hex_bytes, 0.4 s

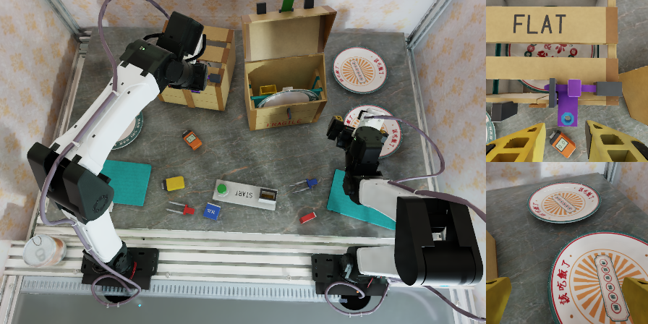R 314 766 366, 25 45 86, 95 5 -30, 94. L -136 644 444, 5 87 49, 99 2 -14, 33. Camera 844, -1 95 32, 100 1 0

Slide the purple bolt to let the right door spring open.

8008008008008008000008EC7FD8007EE8247ECA7D
